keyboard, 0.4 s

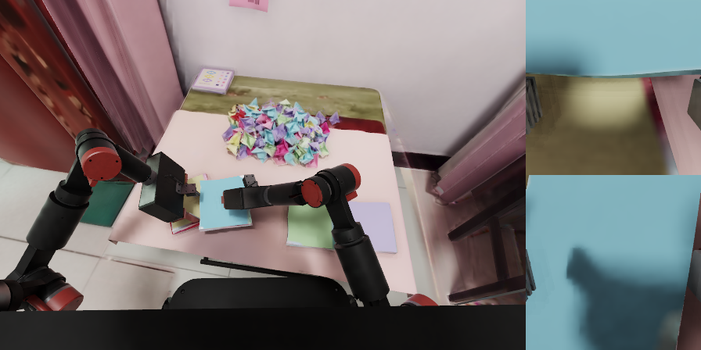R -62 580 322, -51 77 38, 85 40 33, 70. L -182 605 313, 41 91 4, 13 -1 -99, 70. Base. Head 0 56. Camera 673, 0 83 57, 100 0 0

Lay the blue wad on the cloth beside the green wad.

R> d71 f24 s25 e14 l4 L> d74 f19 s1 e12 j2 B 0 0 -0.8
